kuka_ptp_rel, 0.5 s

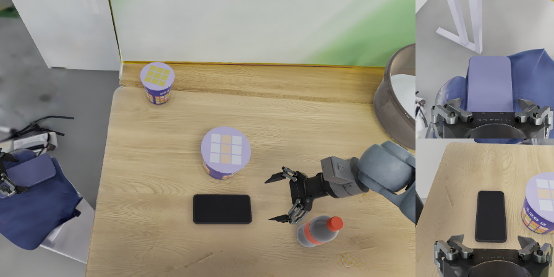R joints -139 -11 84 106 39 -5 -52, 355 -239 113, 1 57 -82, 100 -3 -1, 92. L joints 28 -35 7 -61 -1 15 68, 493 428 -51, 15 -32 -93, -89 -46 1, 99. Camera 154 7 907, 43 -12 -90, -6 -99 10

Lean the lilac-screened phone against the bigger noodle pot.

R: PTP_REL {A1 5.61, A2 7.43, A3 3.10, A4 -7.15, A5 -2.61, A6 5.35, A7 -15.71}
R: GRIP(92.9)
L: PTP_REL {A1 -0.97, A2 0.76, A3 2.12, A4 -0.02, A5 -1.64, A6 -0.03, A7 -0.69}
L: GRIP(95.9)
